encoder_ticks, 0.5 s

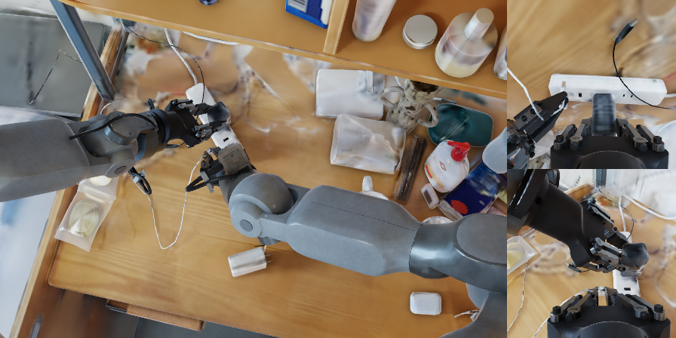R joints 8 69 -79 93 97 -19 35, 487 138 70, 43 45 -79, 72 -69 0, 13. L joints -15 -41 92 -87 100 -1 4, 564 141 69, 54 -47 -70, 66 76 -1, 34. Camera 119 -39 1332, 27 7 -96, 24 -97 0
2138,2835,1152,3104,3150,1828,2442,13,1880,1579,3093,1053,3184,2038,2091,34

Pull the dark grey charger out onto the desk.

2103,2855,1134,3094,3132,1854,2457,0,1880,1579,3095,1053,3184,2035,2093,0
